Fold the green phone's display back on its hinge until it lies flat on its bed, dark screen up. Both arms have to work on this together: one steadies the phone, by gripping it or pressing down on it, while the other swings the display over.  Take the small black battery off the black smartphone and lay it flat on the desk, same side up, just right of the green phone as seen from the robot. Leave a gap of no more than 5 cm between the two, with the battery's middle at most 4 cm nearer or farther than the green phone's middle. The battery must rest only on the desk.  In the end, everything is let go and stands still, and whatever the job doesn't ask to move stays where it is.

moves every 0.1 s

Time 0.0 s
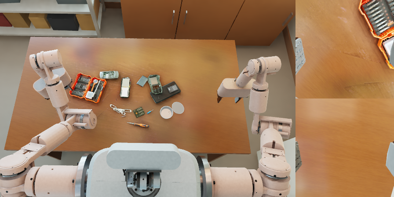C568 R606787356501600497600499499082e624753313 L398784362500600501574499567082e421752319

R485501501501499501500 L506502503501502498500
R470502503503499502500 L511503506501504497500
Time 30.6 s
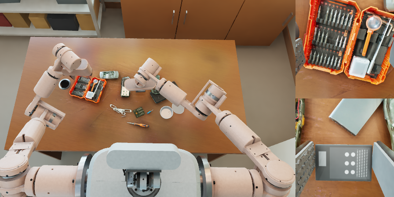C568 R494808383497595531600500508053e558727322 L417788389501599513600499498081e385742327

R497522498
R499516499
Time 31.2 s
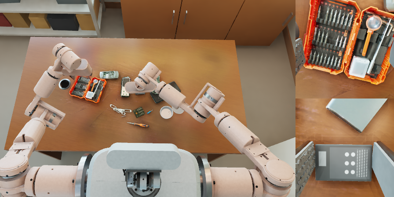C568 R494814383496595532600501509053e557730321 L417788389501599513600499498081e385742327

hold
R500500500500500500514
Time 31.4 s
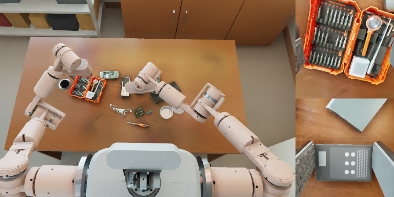C568 R494814383496595532600501509057e557730321 L417788389501599513600499498081e385742327

R500500500500500500513
hold
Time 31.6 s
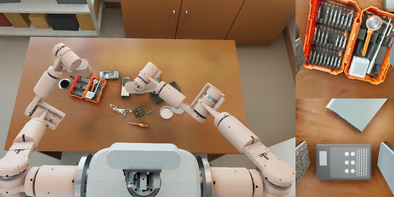C568 R494814383496595532600501509065e557730321 L417788389501599513600499498081e385742327

hold
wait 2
R501485500
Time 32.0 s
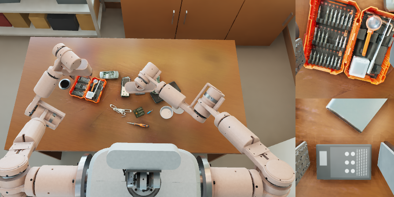C568 R494813382497595531600501509065e557729321 L417788389501599513600499498081e385742327

R502471499
R521462495
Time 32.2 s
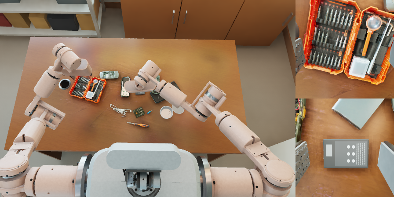C568 R494806381496595531600501509065e560729323 L417788389501599513600499498081e385742327

R539459491
R550470490500500499517
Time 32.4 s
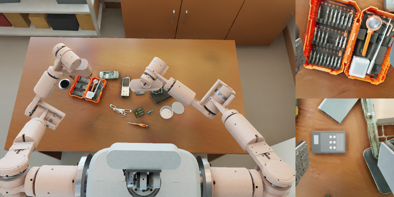C568 R503798378496595531600501509071e570731326 L417788389501599513600499498081e385742327

R552480489500500500517
R546486491501500500505
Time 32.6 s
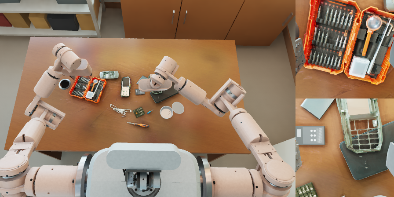C568 R513793376496595532600502509082e580733328 L417788389501599513600499498081e385742327

R538489492
R526492494
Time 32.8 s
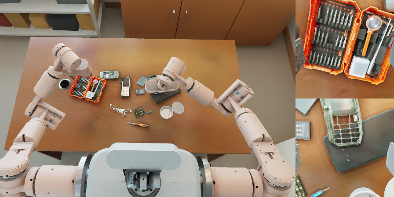C568 R518791375496595532600501509082e586734329 L417788389501599513600499498081e385742327

R519495496
R510498499
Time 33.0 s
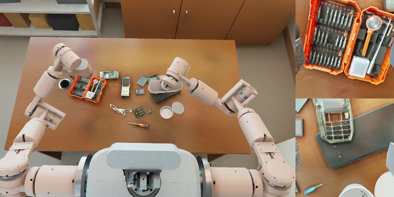C568 R523790373496595532600501510082e590734329 L417788389501599513600499498081e385742327

R503500500
hold
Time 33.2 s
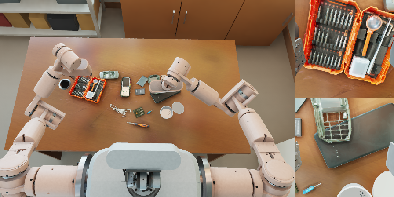C568 R523790373496595532600501509082e590734329 L417788389501599513600499498081e385742327

hold
hold
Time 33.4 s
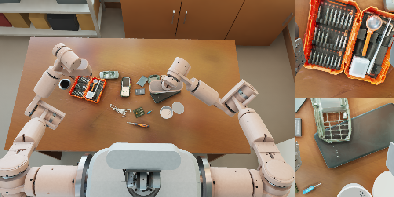C568 R523790373496595532600501509082e590734329 L417788389501599513600499498081e385742327

hold
hold
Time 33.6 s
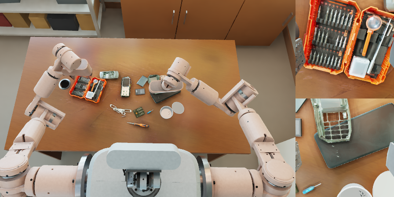C568 R523790373496595532600501509082e590734329 L417788389501599513600499498081e385742327

hold
hold
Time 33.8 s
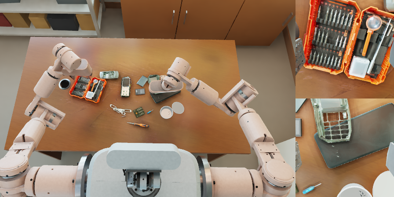C568 R523790373496595532600501509082e590734329 L417788389501599513600499498081e385742327

hold
hold
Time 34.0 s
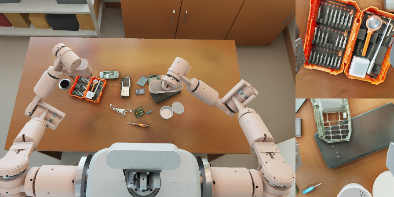C568 R523790373496595532600501509082e590734329 L417788389501599513600499498081e385742327

hold
hold
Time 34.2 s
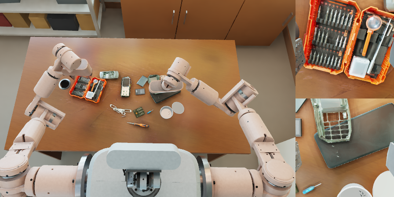C568 R523790373496595532600501509082e590734329 L417788389501599513600499498081e385742327

done
